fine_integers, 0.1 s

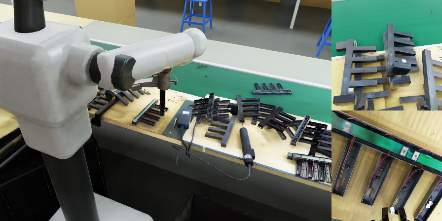R 470 -145 21, 0 0 -100, 95 32 0, 13. L 465 237 194, 81 -11 -58, -14 -99 -1, 70. Camera -500 -600 836, 73 33 -60, 41 -91 0
46971,-14478,2082,18253,25557,-21,1310,46467,23703,19400,27371,-1993,14148,7020

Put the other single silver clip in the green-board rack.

46875,-14557,1874,18272,25605,7,812,46467,23703,19400,27371,-1993,14148,7020
